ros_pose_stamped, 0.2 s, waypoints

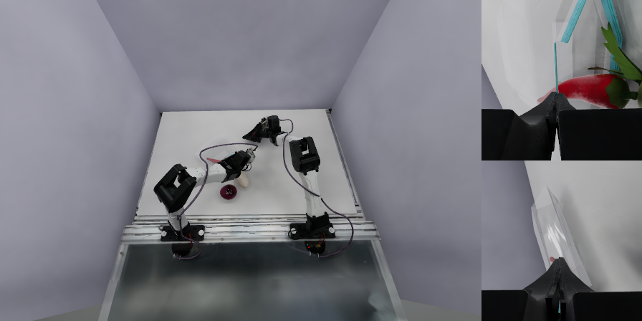R 525 -2 60, 37 85 -36, -16 -32 -93, 0. L 359 101 80, 80 10 -59, -50 -45 -74, 1. Camera -152 13 951, 50 1 -87, -1 -100 -2
right_pose: {position: {x: 0.5248, y: -0.0020, z: 0.0602}, orientation: {x: -0.806, y: 0.176, z: -0.110, w: 0.554}}
right_gripper: {position: 0.0000}
left_pose: {position: {x: 0.3591, y: 0.1011, z: 0.0797}, orientation: {x: -0.773, y: 0.447, z: -0.360, w: 0.271}}
left_gripper: {position: 0.0014}

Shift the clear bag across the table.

right_pose: {position: {x: 0.5247, y: -0.0021, z: 0.0571}, orientation: {x: -0.806, y: 0.178, z: -0.110, w: 0.553}}
left_pose: {position: {x: 0.3594, y: 0.1021, z: 0.0802}, orientation: {x: -0.773, y: 0.447, z: -0.359, w: 0.272}}
left_gripper: {position: 0.0000}
